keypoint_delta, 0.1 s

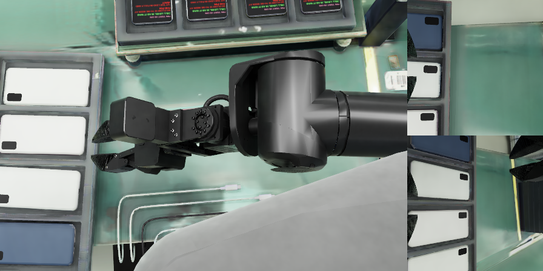R -165 756 124, -77 64 2, 3 0 100, 19. L -358 737 49, -26 96 1, 2 -1 100, 20. Camera 929, 0 98 19, 100 0 0

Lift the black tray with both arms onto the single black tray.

R511495502501502496502502505 L503493485501502502501501493
